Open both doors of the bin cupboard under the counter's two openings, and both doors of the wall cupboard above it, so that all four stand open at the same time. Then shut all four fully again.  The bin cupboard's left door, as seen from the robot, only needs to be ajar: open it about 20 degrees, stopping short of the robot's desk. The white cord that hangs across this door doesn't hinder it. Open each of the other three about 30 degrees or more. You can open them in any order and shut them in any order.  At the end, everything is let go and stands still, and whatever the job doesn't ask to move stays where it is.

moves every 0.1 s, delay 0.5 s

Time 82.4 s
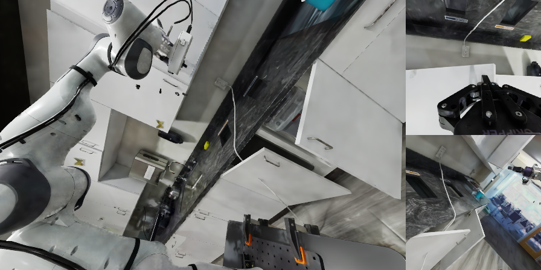C512 R497479429489546588401501487000e410451298

R488503523502507503500
R484504530502508503500
R483505531502509503500
R483505535501509504500
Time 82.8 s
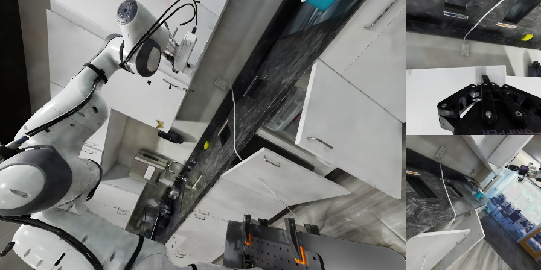C512 R498481437487545588401502484000e414454304

R484505536501509504500
R486504538502510504500
R493504528501509504500
R495505530501509504500
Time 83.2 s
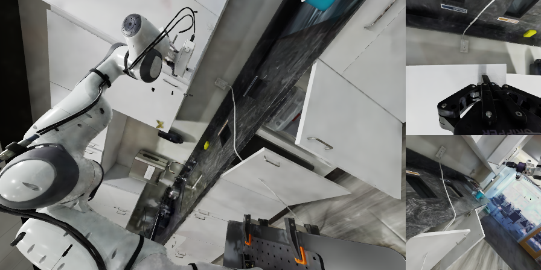C512 R493480445488542590401503486000e413455306

R497504532502509504500
R497503537502510503500
R500503530502509503500
R500503534502509503500
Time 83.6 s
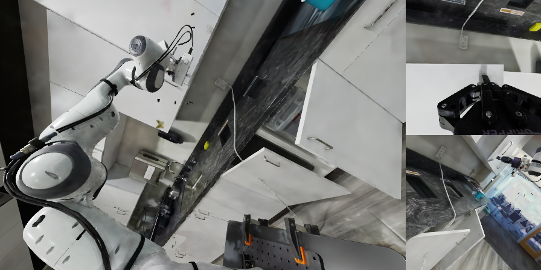C512 R485480457492540591401503490000e411456310

R502503537502509503500
R503502542502510503500
R504502534501509502500
R506502533501508501500
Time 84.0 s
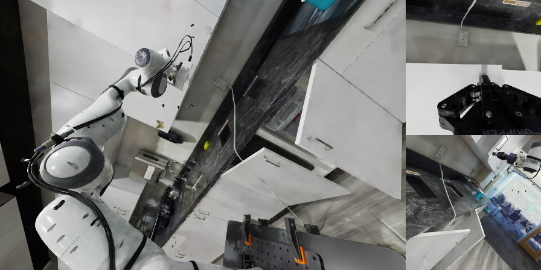C512 R481481467495538592400502494000e411459316

R508502530501508501500
R511501527501508501500
R512501524500508501500
R512501520500508501500
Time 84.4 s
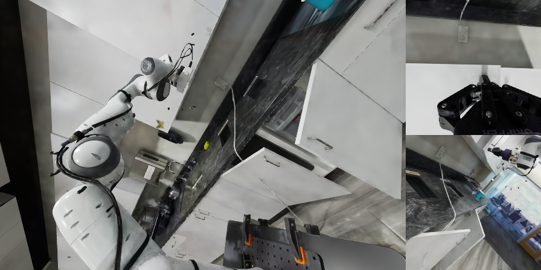C512 R478481478498535594400501498000e412464324

R512501515500507500500
R511500512500507500500
R512500510500507500500
R512500509500507501500
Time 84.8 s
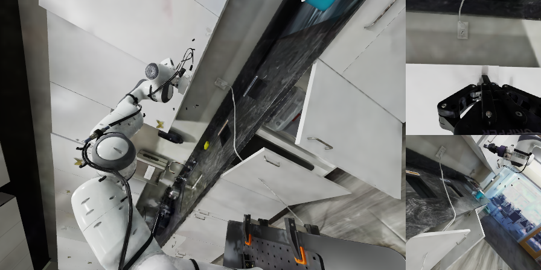C512 R476481488501533594400500500000e412471331

R511500508500507501500
R511500508499506500500
R511500506499506500500
R511501503499506500500
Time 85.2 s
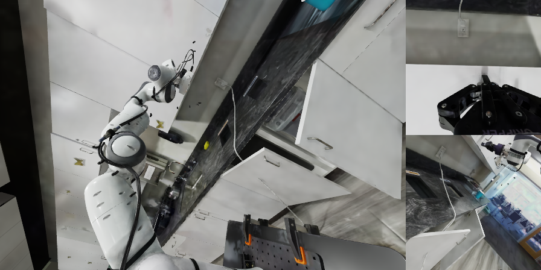C512 R476481493502532595400500502000e413477336

R510501501499506501500
R509502501499505501500
R509502501500505501500
R509502501500505500500
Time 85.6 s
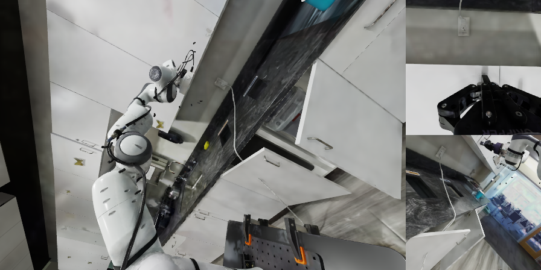C512 R477481496503532595400500503000e414480338

R509502501500505500500
R509502501500505500500
R509502501500505500500
R509502501500505500500
